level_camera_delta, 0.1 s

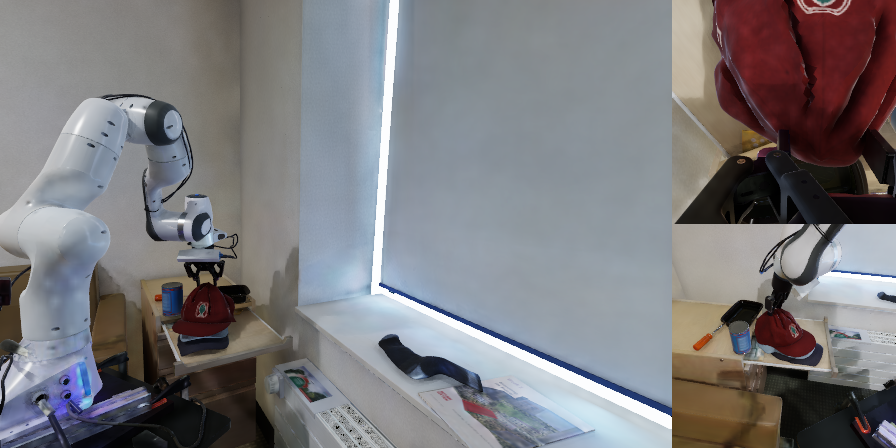R -467 412 1332, -1 97 26, -100 1 -10, 53. Camera 546, 0 13 99, 100 -3 0

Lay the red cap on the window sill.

R500504506500504500459
